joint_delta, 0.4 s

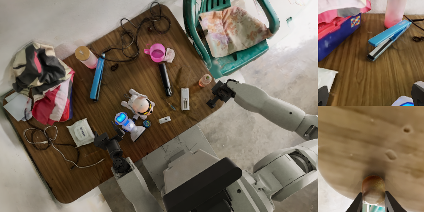R joints 28 -53 9 115 46 -11 73, 284 -365 30, -1 0 -100, 97 26 -1, 23. L joints -32 3 2 -125 5 27 0, 436 238 167, 91 -1 -41, 0 -100 3, 90. Camera 306 6 1314, 7 -4 -100, -52 -85 0

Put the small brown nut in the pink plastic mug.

R524457421599454462576477 L500500500500500500500499
